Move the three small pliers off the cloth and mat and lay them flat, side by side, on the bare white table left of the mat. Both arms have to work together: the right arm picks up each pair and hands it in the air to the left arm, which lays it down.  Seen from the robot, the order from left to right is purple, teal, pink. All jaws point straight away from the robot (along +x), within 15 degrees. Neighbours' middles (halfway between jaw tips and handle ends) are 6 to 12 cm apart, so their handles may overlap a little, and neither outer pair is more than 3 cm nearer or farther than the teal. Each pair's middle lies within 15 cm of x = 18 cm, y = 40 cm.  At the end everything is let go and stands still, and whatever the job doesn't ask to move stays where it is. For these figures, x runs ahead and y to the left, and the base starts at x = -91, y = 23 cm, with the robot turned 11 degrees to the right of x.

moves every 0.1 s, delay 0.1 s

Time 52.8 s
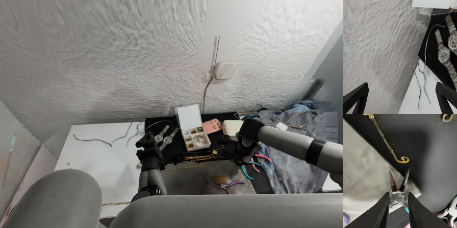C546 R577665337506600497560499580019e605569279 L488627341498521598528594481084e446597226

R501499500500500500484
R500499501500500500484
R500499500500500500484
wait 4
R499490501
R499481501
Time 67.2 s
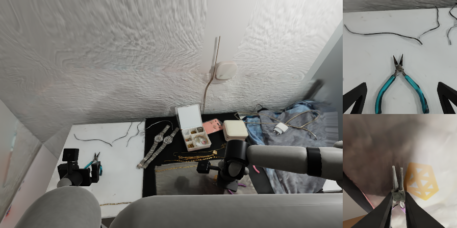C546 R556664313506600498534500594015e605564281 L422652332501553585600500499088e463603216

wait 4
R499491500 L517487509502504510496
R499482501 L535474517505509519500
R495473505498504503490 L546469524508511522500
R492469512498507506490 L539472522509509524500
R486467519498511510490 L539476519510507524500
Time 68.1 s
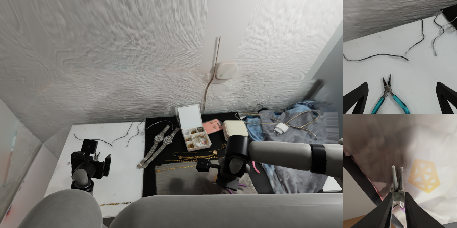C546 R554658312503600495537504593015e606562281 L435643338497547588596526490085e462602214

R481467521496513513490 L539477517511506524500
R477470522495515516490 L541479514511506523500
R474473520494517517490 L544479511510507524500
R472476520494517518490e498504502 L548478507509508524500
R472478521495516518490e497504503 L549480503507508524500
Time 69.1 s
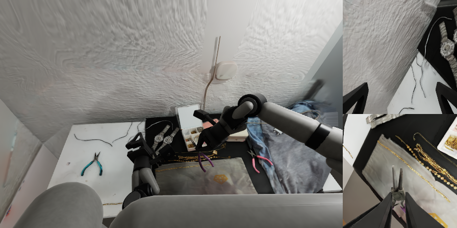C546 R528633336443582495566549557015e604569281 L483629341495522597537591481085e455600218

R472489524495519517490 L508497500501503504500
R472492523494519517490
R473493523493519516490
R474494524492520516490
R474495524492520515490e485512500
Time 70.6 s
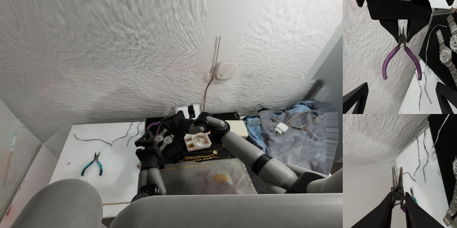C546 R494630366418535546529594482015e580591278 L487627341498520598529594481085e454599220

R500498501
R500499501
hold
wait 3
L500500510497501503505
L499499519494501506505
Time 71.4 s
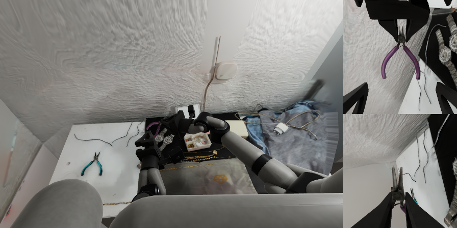C546 R494630366418535546529594481015e580591278 L488628341499522598528594479085e454600220

L498496516496501505500
L499496514498500502500
L499501513
L499503512498500501500
L500500509
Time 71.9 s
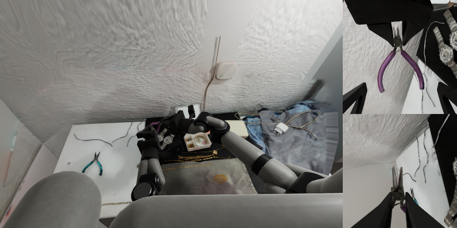C546 R494630366418535546529594481015e580591278 L487628348499528596522594473088e453601226

L500499508
L500502507e497499510
L500502507e497499511
L500501508
L499501507
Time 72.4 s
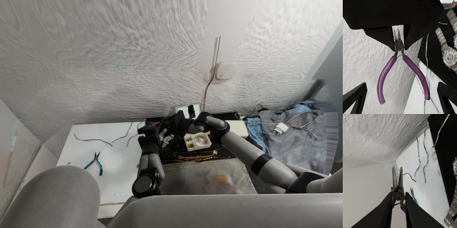C546 R494630366418535546529594481015e580591278 L487629352499529596521594472088e453601230

L500501505
L501499503500499500460
L500499501500499500460
L500499500500500499460
R499496501 L500501500500500499460
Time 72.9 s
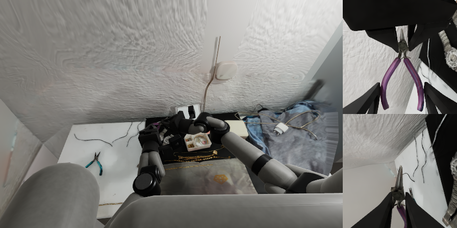C546 R495631366419536546530593480015e580591278 L487629354498528596521594473053e453601232

R499496501 L500500500500500500460
R499497500 L500501500500500500460
R499498500 L500501499500500500460
R499497500
R500498500
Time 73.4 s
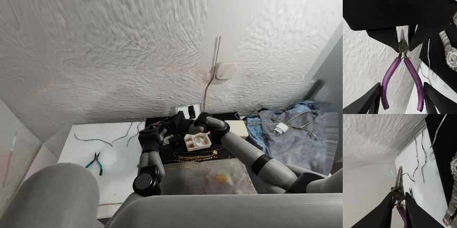C546 R495631366419536546529593480015e580591278 L487629354498528596521594473053e453601232

R500498500
R499498500
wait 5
R500499500501500500523
R500499500501500500523
R501499500500500500519
R502503500 L500497501
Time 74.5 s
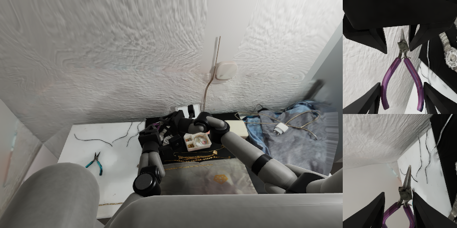C546 R494630366418533546528594482035e580591278 L487629354498528596521594473053e453601232

R502504499 L500496501
R502503499 L500497501
R501502500
R515498494501498498500 L491499499500498497490
R529492488502496496500 L482500497500496493490
R542493486504492492500 L465501497500492489490
R549497489505490489500e544469502 L458503494500491485490
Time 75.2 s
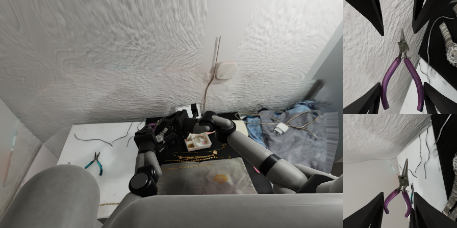C546 R500627363416535543531594485036e586589277 L481630354496529596529592473053e453601230

R553498491507487486500e544460508 L448504494500490483490
R554492494510484483500 L445505493500489481490
R552496494509484481500 L443506492498489480490
R550500494507485481500 L446507491497491479490
R550502494506486479500 L448509489496491479490
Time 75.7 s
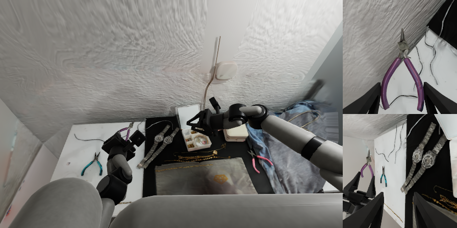C546 R525627358420553527557582507036e603573279 L453634350489535593562576479053e454601222

R549503495505487478500 L448511486495491479490
R549506494503488478500 L449515483494491478490e502498493
R547509491502488478500 L449515481494491479490e501498496
R549512490501490477500 L451516481494491479490
R550513490500491476500 L449518479495490479490
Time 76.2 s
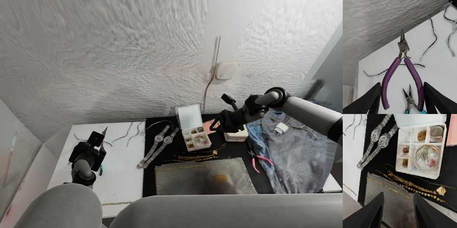C546 R549631355441579516580554527036e610561281 L427640343491548587588544484053e456601218

R551516490500492475500 L449520480496489479490
R552518490500493475500 L447520481497488479490
R553521488500494474500 L453518488499490482490
R553523488500494474500 L459519490499491485490
R552525488500495474500 L471519494500494489490
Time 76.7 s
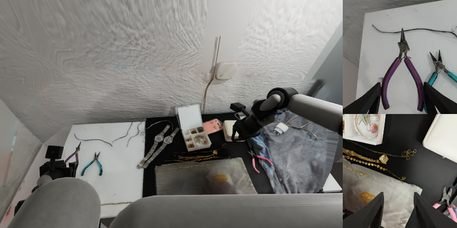C546 R573640349478597510590516540036e611556281 L403653332495557582600509499053e456602223

R551525488500496474500 L478517497500495493490
R546526488500496474500 L489515501501498497490
R543527487500497474500 L496512504
R521518490499498486500 L500509504
R505508494498499497500 L499505503
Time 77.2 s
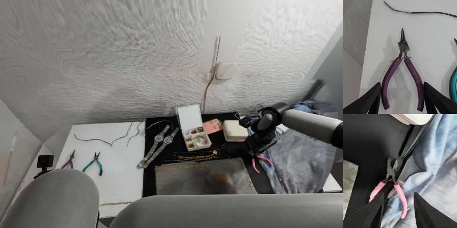C546 R596652344521597512586476546036e610558281 L396663329497558581600499505053e454602229

Re500506497 L498502502
R501498502e500507497 L499502502
L500503501
R497502496 L500503501
R498500499 L500503500499500500538
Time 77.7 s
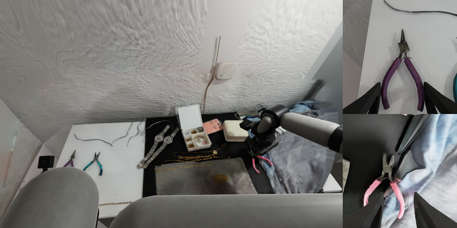C546 R598653344524597511585474546036e610561280 L395664330496557582600499505053e453602230

L501503500499500500538
L500502500499500500532
L499500500500499500512
hold
R501498501
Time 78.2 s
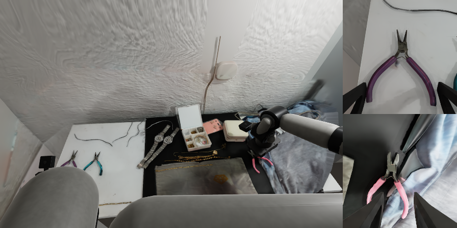C546 R598654343523597510585475547036e610561280 L396665330497558582600499505088e453602230

R501499501
hold
hold
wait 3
R498505503501508499493 L500493498
R496510506501516499493 L500487497
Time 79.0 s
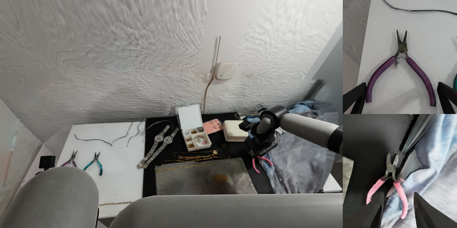C546 R598653344524597510586474544035e608563279 L396665330497558582600499505088e454602230

R489518502500515500500 L500481498
R480527493497512503500 L500485496
R486517495497506502500 L501492496
R497507501500504500500 L501491497
R502504504e489509499 L501490498
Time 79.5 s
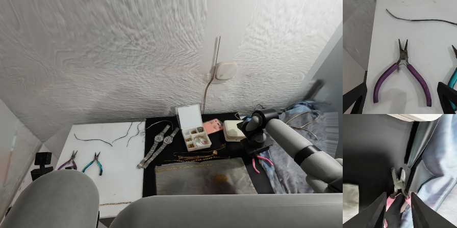C546 R595660346524597505593475526029e597584276 L395659330495558582600500506088e454602228

R501506502501502499500e488510498 L501488499
R494507497 L502493499
R494504499 L501493498
R499502501 L501493497
R499503502 L501490498
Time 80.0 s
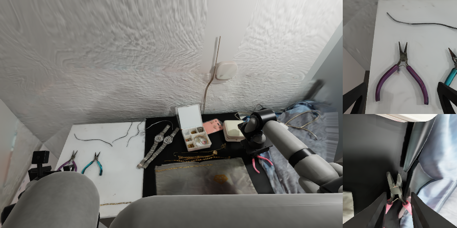C546 R596662346526596505594474524029e594587275 L395655329495558582600500506088e454602226

R499503502e493505499 L502491499
R499502502e492506499 L502493499
R495501500 L502496499
R495501499 L501497499
R498499500 L501498500
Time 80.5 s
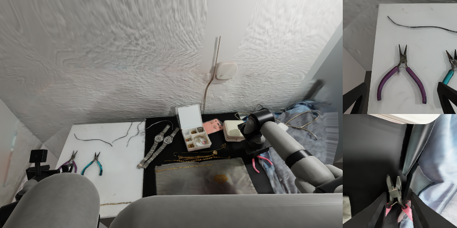C546 R596663346526596505593473524029e592588275 L395653329495558582600500506088e455602225

R498499501 L501498500
R499499501 L501498500
L501498500
L501498500
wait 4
R496499500500500500494
R493499500500500500494
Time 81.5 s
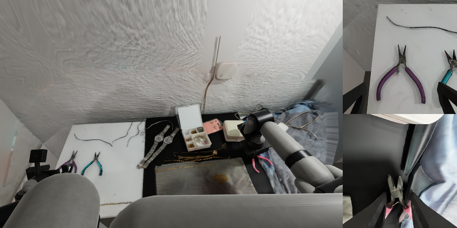C546 R596663346526596505594474524028e592588275 L395653329496557582600499505088e454602225

R494499500
R496500498
R497500497
R498501497499500499505
R501501498499500499505e494504498
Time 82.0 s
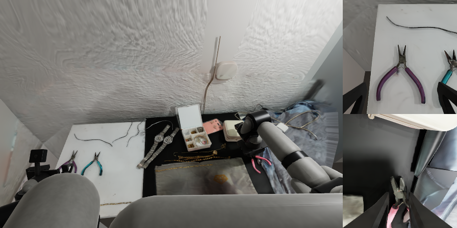C546 R592663346525597506594474524024e590589274 L395652329496557582600499505088e454602225

R502502499e494504498
R498504498
R498504498
R501503499
R500502499500500500472
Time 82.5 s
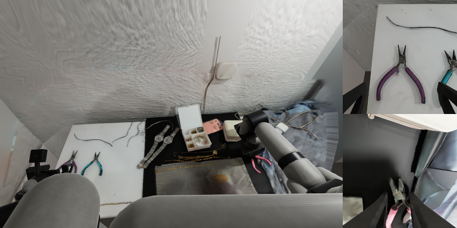C546 R593664346526596505593473524027e589590274 L395652329496557582600499505088e454602225

R500502499500500500472
R500502499500501500485
R500503497500501500492
R499503497499500500493
R499503497499500500494
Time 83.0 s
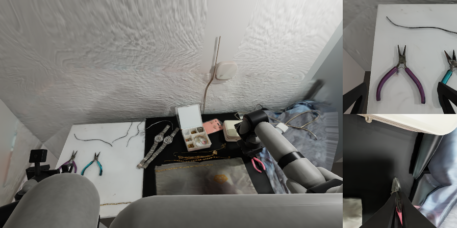C546 R593663347526596506593473524006e589591274 L395652329496557582600499505088e454602225

R501503497499500500494
R501503497
R501503497
R501503498
R501503498
R501503497
R501503497
R501503497
R501503497
R501503497500500500524
R501503497500500500524
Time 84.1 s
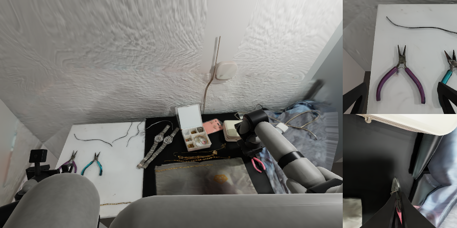C546 R593663347526596506593473524008e589591274 L395652329496557582600499505088e454602225

R501503497500501500518
hold
hold
hold
hold
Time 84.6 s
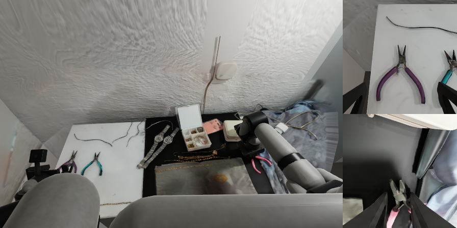C546 R593664346526596505593473524027e588591274 L395652329496557582600499505088e454602225

hold
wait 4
R500500500
R500501500
R500501501
R500502500
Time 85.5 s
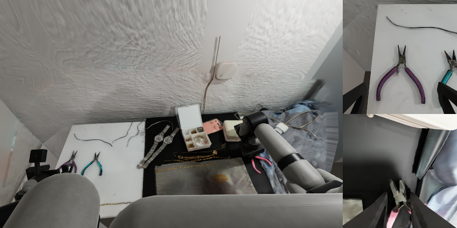C546 R592665346526596506593473524027e588591274 L395652329496557582600499505088e454602225

R501502500
R500500500
hold
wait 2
R501500499500500500496
R501501498
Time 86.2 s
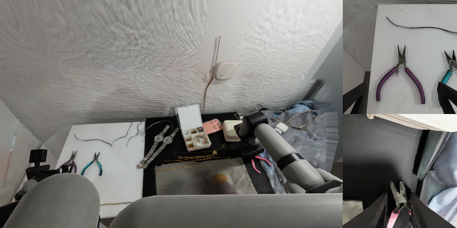C546 R592665346526596506593473523027e588591274 L395652329496557582600499505088e454602225

R501501498500500500493
R501501498500500500495
R500501498500500500477
R501501497500500500480
R500501497499500500485
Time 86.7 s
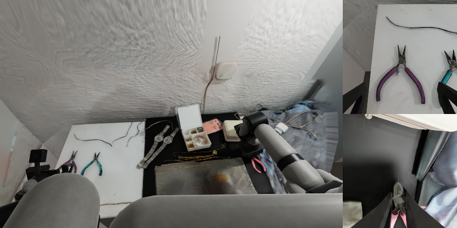C546 R593665346526596506594473523015e588591274 L395652329496557582600499505088e454602225

R501501496499500500485
R500500498500500500485
R500501498
R500501498
hold
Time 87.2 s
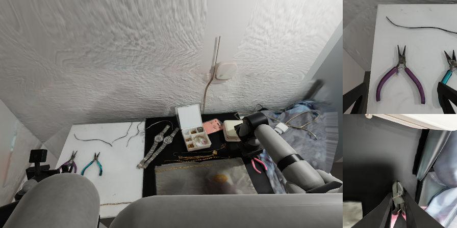C546 R593665346526596507594473523015e589591273 L395652329496557582600499505088e455602224

hold
R499491499 L522488505502504509496
R498482499499499501490 L544477510503509518500
R493474503500498506490 L557474516505511521500
R493468510503498508490 L553478515505509521500
R489463517504497513490 L551479518506508522500
R481465518504496518490 L550478521507508523500
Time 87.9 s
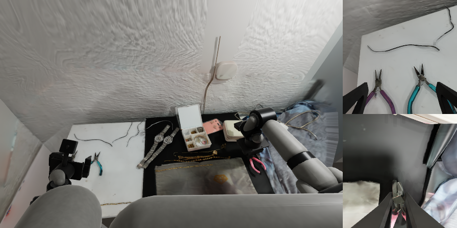C546 R587658345513599505596486525015e594588273 L418642336491550586595530492085e459601216

R473466519504496522490 L549479519509508523500
R468467520504497524490 L550480517510508523500
R461465521504500525490 L553484512509507523500
R456463522504502525490 L555484509510508523500
R446466521503504525490 L557484504508508521500
